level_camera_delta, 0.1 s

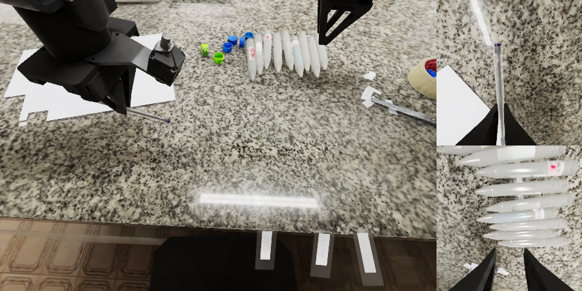R 188 194 342, 0 100 -1, 20 1 98, 33. L -134 205 183, -1 100 1, -30 0 -95, 7. Base. Camera 258, 0 87 50, 100 -1 0

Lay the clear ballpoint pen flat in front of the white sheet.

R472503506500489501501 L473500490500488499493 B500500499
